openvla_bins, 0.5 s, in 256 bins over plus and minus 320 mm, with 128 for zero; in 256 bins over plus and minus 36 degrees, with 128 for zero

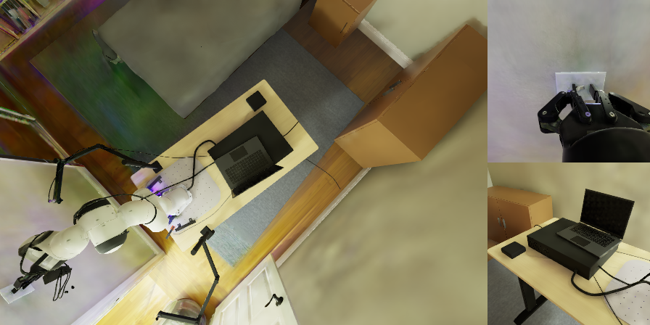R -1082 607 1037, -70 71 -9, 1 -12 -99, 35. Camera 1452, 0 -10 -99

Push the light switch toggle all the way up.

127 128 128 128 128 128 106
